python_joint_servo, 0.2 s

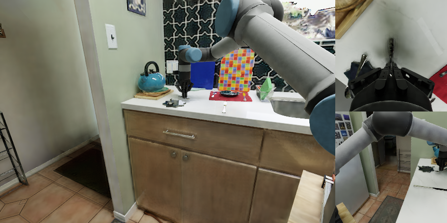R joints -209 -32 48 -107 -90 -8, 796 -291 31, 0 0 -100, -37 -93 0, 5. Camera 137 523 285, 67 -66 -33, -71 -70 -3
arm.servo_j([-3.651, -0.551, 0.846, -1.863, -1.574, -0.132])
arm.gripper.move(0.005)

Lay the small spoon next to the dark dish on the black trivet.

arm.servo_j([-3.635, -0.604, 0.869, -1.836, -1.574, -0.116])
arm.gripper.move(0.000)
